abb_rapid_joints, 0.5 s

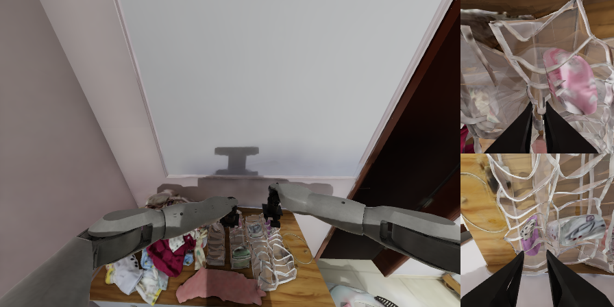R joints -68 -36 91 76 26 40 69, 638 -153 114, -4 0 -100, 11 99 0, 39. L joints 68 30 -98 -78 135 38 -59, 632 85 70, 14 5 -99, -13 -99 -7, 15. Torso joints -73. Base. Camera 147 65 800, 89 1 -45, 1 -100 -1
T_ROB_R: MoveAbsJ [-68.4,-36.5,90.8,76.3,26.2,39.9,69.3], vmax, fine, tool0;
T_ROB_R: g_MoveTo 38.6;
T_ROB_L: MoveAbsJ [68.5,30.0,-98.1,-77.8,135.4,37.6,-58.9], vmax, fine, tool0;
T_ROB_L: g_MoveTo 15.4;
Set_torso [-72.5];
Set_base [0.0,0.0,0.0];

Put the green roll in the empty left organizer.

T_ROB_R: MoveAbsJ [-66.8,-37.1,88.5,83.5,19.0,15.3,75.3], vmax, fine, tool0;
T_ROB_R: g_MoveTo 44.9;
T_ROB_L: g_MoveTo 9.4;
Set_base [-0.1,0.0,0.0];
